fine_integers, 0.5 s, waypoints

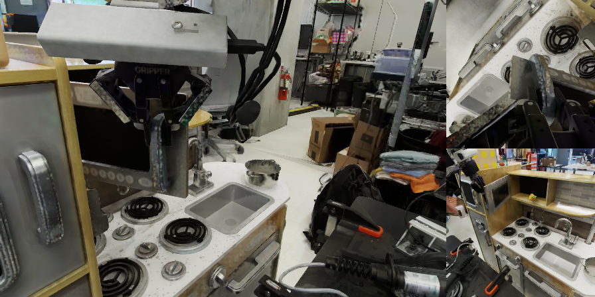R 518 181 352, 24 -23 -94, 71 70 1, 23. Camera 222 402 476, 59 -72 -36, -76 -65 4
51815,18104,35192,10951,25945,-1703,2281

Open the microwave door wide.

51720,18188,35486,10896,25960,-1754,4460
